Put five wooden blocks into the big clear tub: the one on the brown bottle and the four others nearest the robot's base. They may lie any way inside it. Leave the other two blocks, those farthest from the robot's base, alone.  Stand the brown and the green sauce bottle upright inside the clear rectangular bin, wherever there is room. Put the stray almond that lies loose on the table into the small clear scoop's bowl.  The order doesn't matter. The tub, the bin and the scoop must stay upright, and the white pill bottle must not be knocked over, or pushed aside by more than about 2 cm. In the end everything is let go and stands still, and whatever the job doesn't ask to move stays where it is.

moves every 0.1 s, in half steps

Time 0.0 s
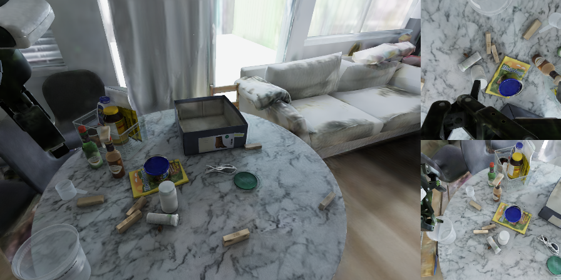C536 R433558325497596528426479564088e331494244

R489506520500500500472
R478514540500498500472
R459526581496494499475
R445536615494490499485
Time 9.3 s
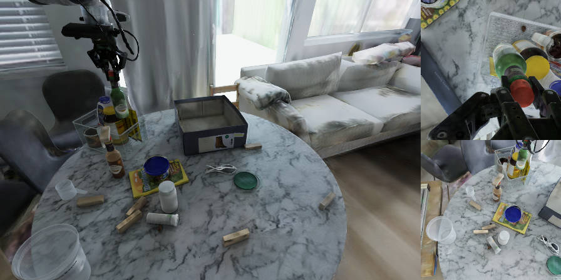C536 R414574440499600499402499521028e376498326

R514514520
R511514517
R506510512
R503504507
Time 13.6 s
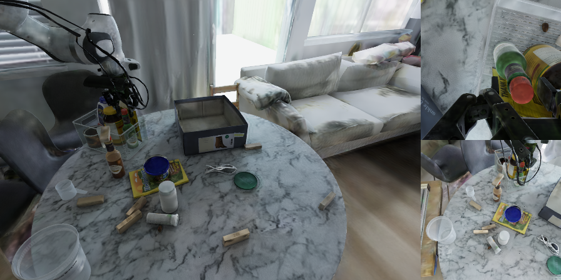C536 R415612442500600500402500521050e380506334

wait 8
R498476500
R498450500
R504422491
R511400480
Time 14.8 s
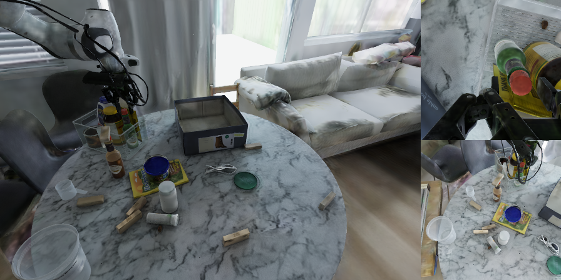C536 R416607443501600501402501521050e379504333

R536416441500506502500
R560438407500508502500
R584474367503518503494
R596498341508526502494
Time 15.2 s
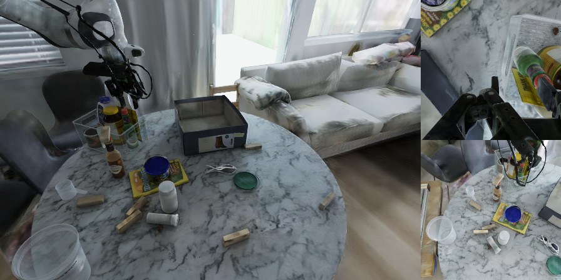C536 R427599432503600501404502528048e379498325

R598514332515532499494
R595520329519536498500
R588522331521540497500
R583524334522540495500
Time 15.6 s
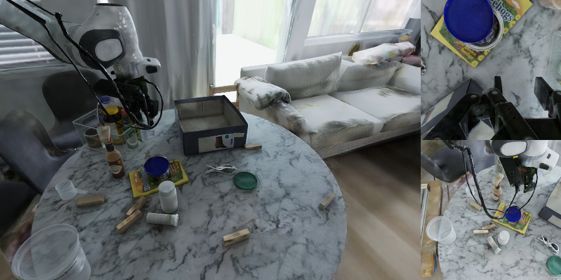C536 R446603409506599508412502547044e379491313

R582526338520542492500
R583528343519542490500
R584530347519544490500
R585530351519546490500
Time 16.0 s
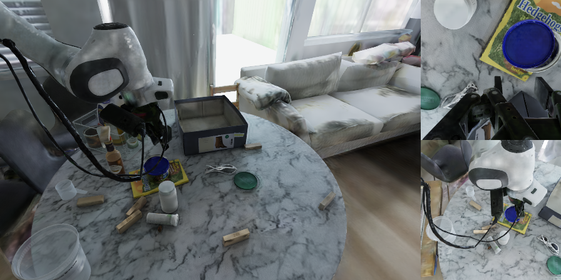C536 R462609385515598514425502566044e379488304

R589534354517546488500
R590534357517546488500
R592538359516546485500
R595542362514546485500
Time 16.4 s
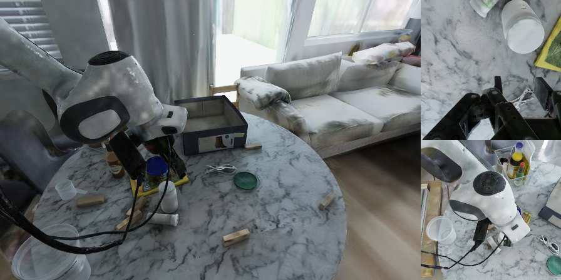C536 R478615362526595517443501582044e382488301

R601550365512544484500
R607558366509542486500
R609566373507532487500
R610570379505522489500
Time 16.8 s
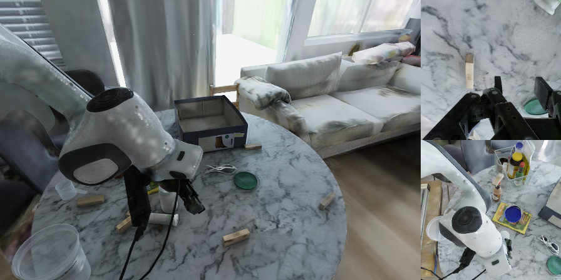C536 R492623339537592515463500593044e390491301

R592568410504512493500
R582564439503506497500
R556544478
R538526503
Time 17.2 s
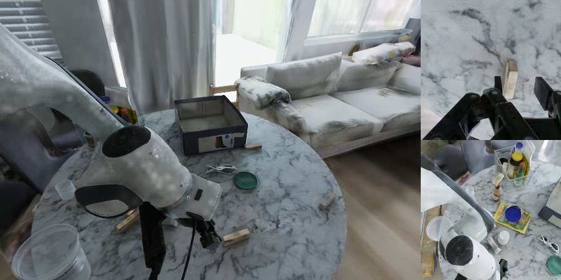C536 R502631327539591512468501595044e400496299

R523510518
R516500520
R513498515
R512498511
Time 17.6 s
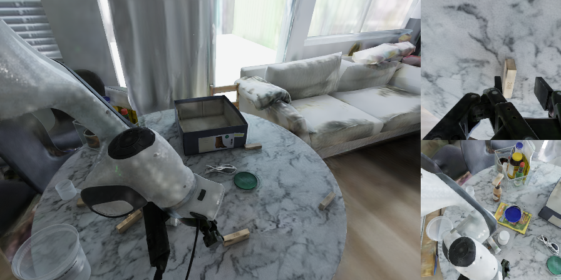C536 R503632328539591513467500595044e402497299

R511500507
R508502502
R504504501
hold
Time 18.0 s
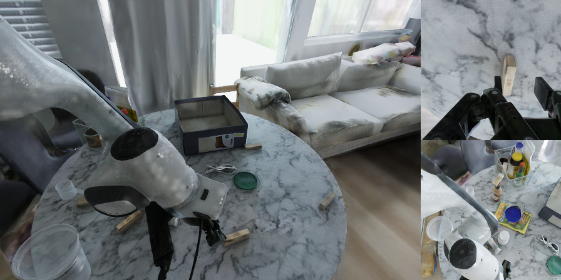C536 R504632329539591514467500594044e403497299

hold
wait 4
R514516503500498500500
R529536507
R537554509
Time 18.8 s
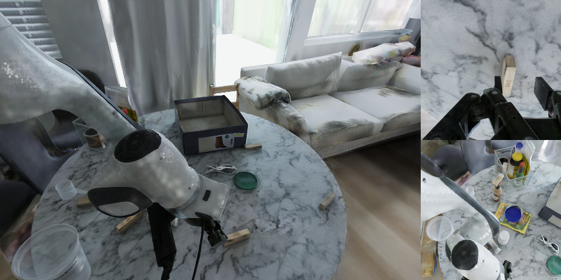C536 R505634330539591515466500594044e405499299

R541568509
R535566508
R527556508
R519540506
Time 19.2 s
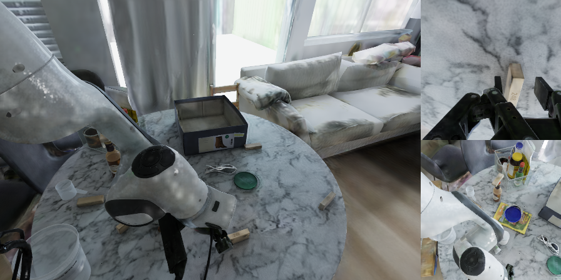C536 R509643330539591514466500594044e412505300

R513526505
R509512504
R506504501
R504500501
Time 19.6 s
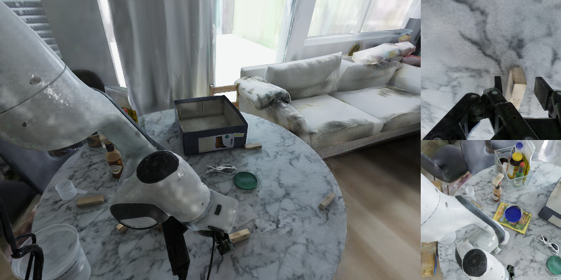C536 R510645331539591514466500594044e414508301

hold
R502500500498498500460
R502500500498498500460
R500502500500498500460
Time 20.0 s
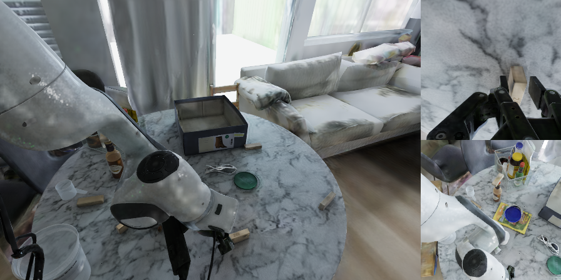C536 R510645331539591514466500594027e414508301

R500502500500498500469
R500502500500498500478
R500502500500498500484
R500502500500498500484
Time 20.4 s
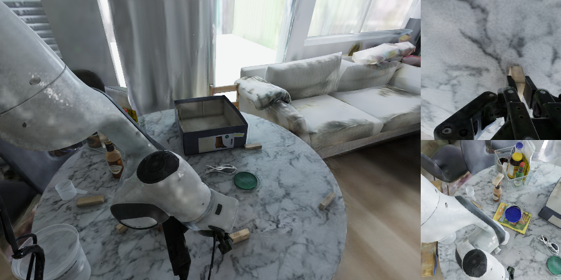C536 R510645331539591515465500594015e414508300

R500502500500500500485
hold
hold
hold
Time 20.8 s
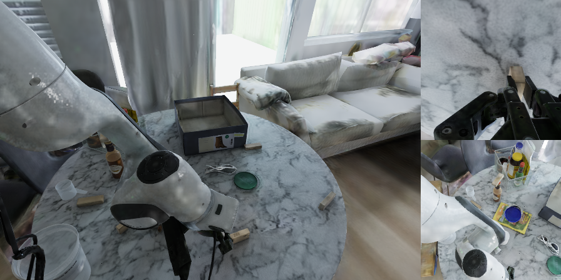C536 R511645331539591515465500594015e414508300

hold
hold
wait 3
R498484500
R498466500
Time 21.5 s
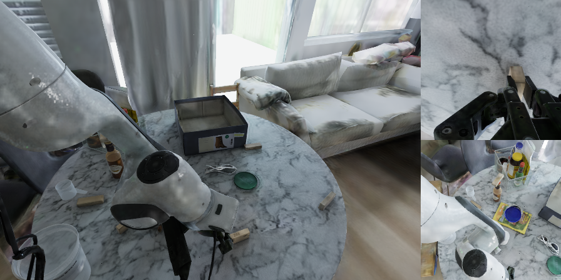C536 R511645331539591515465500594015e414507300

R475436494500498502490
R451404489499496504490
R406378480496490516490
R365362471494484525490
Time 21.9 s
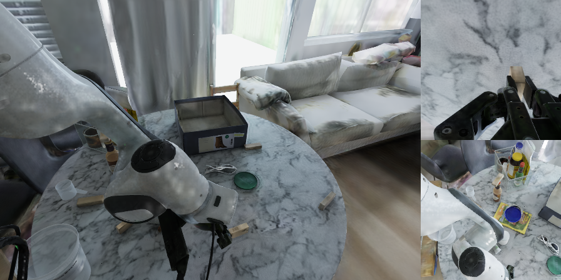C536 R508637331537592515462500593015e407501298

R335354466492478535490
R320354463491474541490
R310362459490474543490
R310368459488474542490
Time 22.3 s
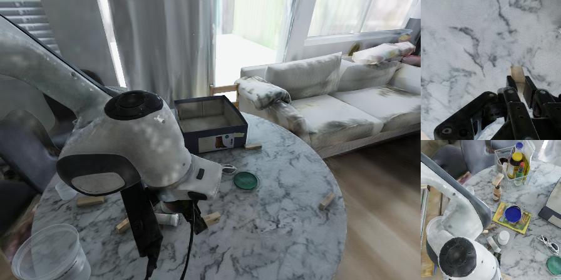C536 R487619326516598514451496587015e386488292

R310378460488474542490
R312384463486474542490
R313392465485474540490
R313396465485472540490
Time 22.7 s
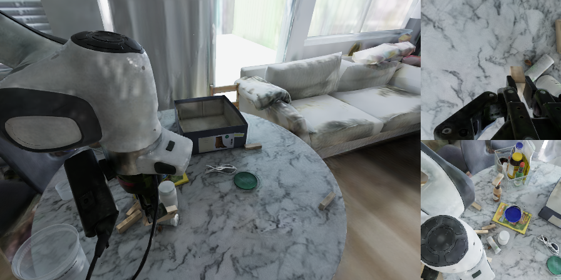C536 R463603321493600506441491580015e367482285

R313404465485472538490
R311410465483472537490
R309424464484474535490
R307438464484474533490
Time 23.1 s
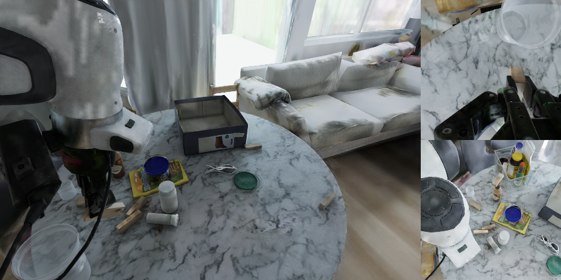C536 R439592315474596493434487574015e353481280

R325472468488478524490
R342500472492482517490
R378530478498486510490
R407548483501490506490
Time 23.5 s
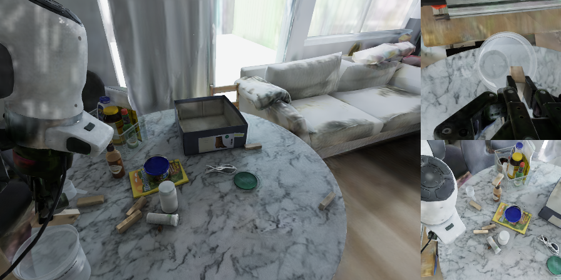C536 R420592311465593485430485570015e343483276

R439538490501494504490
R464522498504496501490
R479506503504496499490
R484498507504496499490
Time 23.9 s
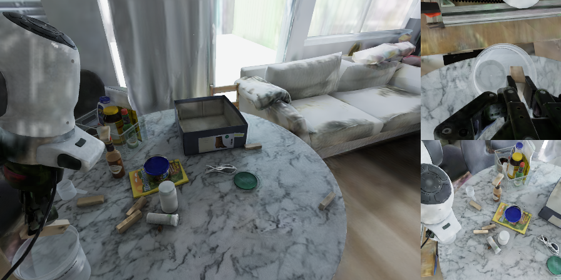C536 R416597310464592484430485570015e341483275

R486494507504496499490
R486494507504496499490
R486496507504496499490
R487496505
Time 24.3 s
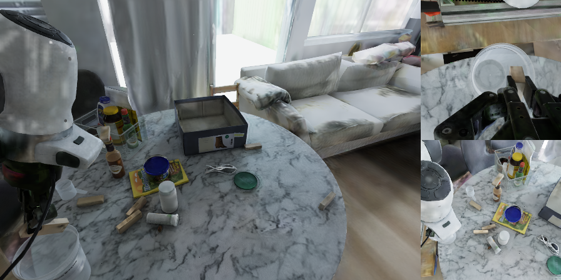C536 R415596310465592484429485569015e340483274

R489498504
R493498503
hold
hold
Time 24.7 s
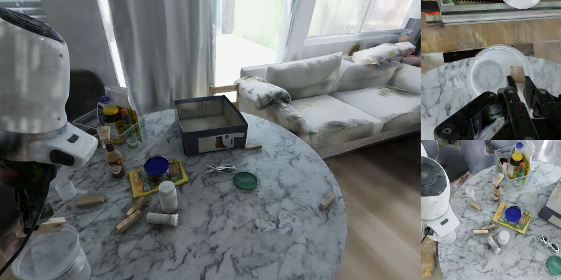C536 R414596310466593484428485568015e338484273

hold
R499500504
hold
hold
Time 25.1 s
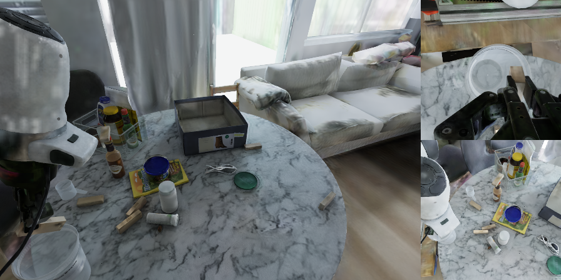C536 R414596311465593485429484568015e338484273

hold
hold
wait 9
R502524500
R498550502
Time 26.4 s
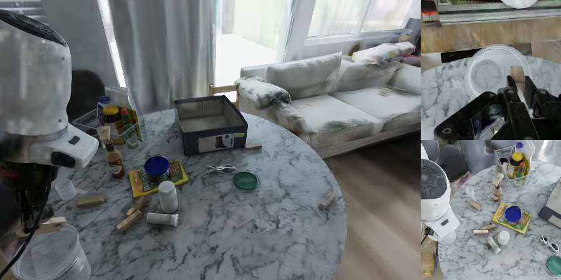C536 R414597310464592485429484568015e340484274

R492590498
R485622494
R477632493
R473628492
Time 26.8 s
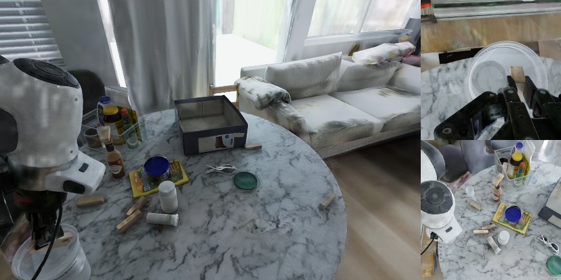C536 R412612309464592485429483569015e346482277

R477602495
R480578497
R484554498
R484538500
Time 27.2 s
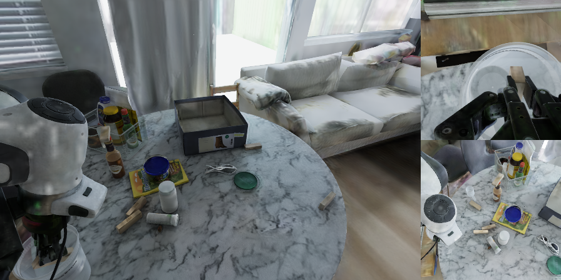C536 R410623308463591485430483569015e354481280

R487524501
R491516502503498495490
R493510503503498495490
R493510505503498495490
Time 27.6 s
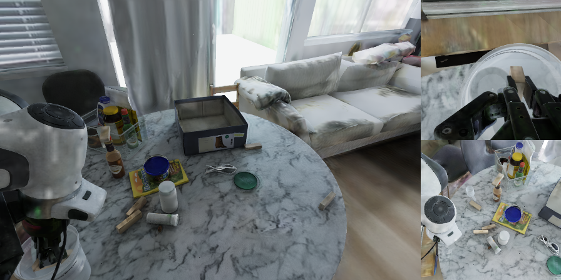C536 R409624308463592485430483569015e355481281

R493508503503498495514
R493508503503498495509
R493506503503500497509
R496502501
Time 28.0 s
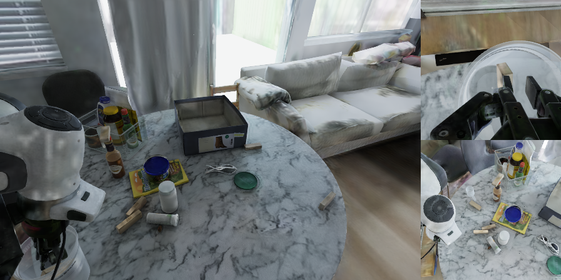C536 R409626308464592485429483568024e354481281

hold
R500496500
R500496500
hold
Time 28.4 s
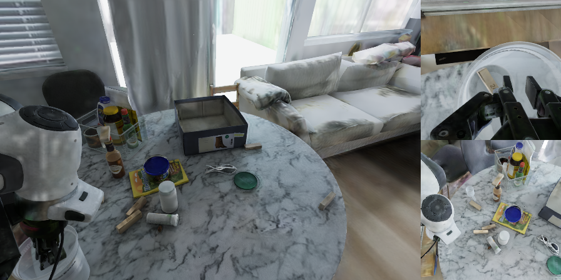C536 R409625308465593486429483569024e354481280

hold
hold
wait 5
R504476501
R507454504
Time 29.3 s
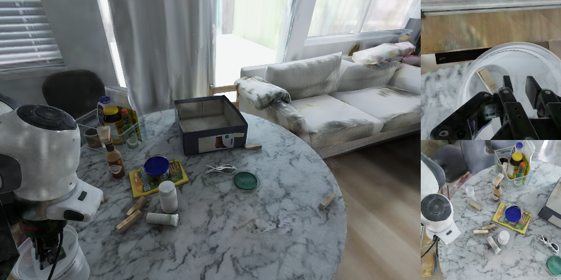C536 R409625309465593486429483569024e352481279

R517410506
R524372510
R528360511
R531364509
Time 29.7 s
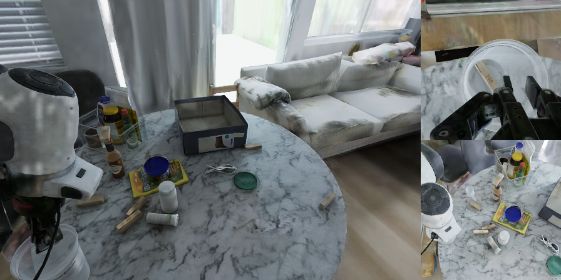C536 R412610311464593488429482568024e345482276

R549414519497492495500
R567460530497486493500
R594512546501470488510
R617546555502456482510
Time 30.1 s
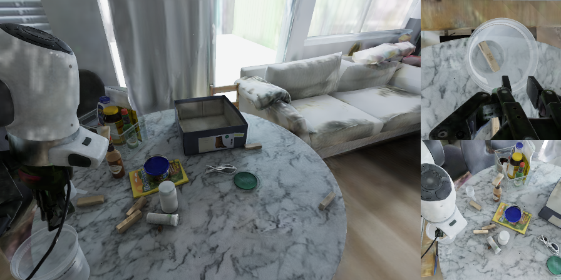C536 R420602317472595490423484562030e345483275

R635572564505446477507
R642584570508440475500
R643592574512438476500
R643594574514438476500
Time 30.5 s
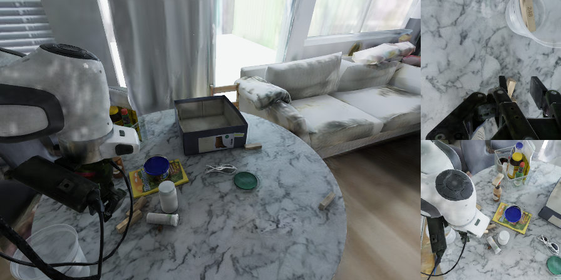C536 R439613328489599493407492536034e359482283

R640596571515444481500
R634596568514448483500
R612590558509462490500
R589582551505476495500
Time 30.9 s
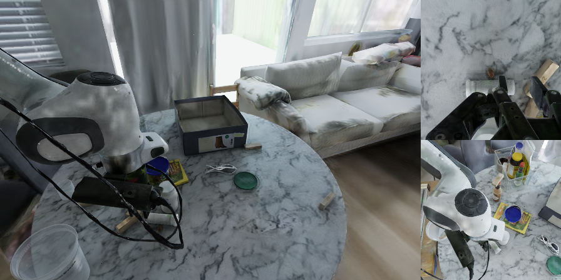C536 R455624336499600499401499513034e375484292

R559558538502486498500
R539536527500492500500
R523520518
R515510514
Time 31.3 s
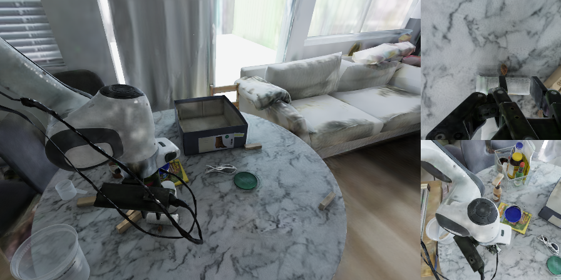C536 R460630339500600500400500509034e383487297

R512506511
R510508509
R508508508
R505510505
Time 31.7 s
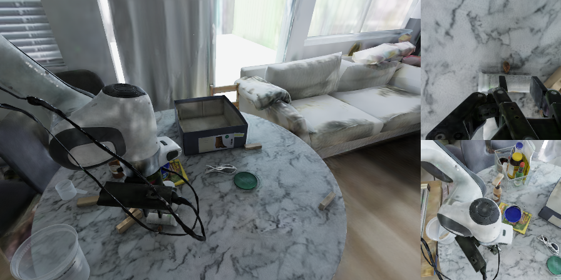C536 R461630340500600500400500509034e384487297

R503508503
R502504500
hold
hold
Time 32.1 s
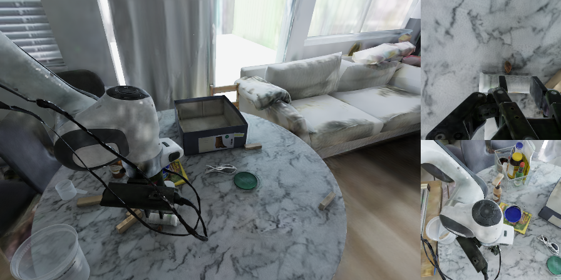C536 R461631341499600500400499508034e385488298

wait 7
R500520500
R502544498
R502570498
R500592498
R497588497
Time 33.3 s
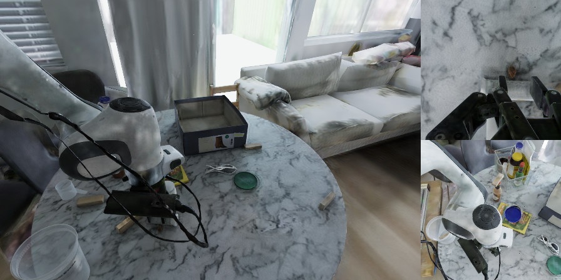C536 R462638340500600500400500508034e389490301

R496576499
R496556501
R497538503
R499524506
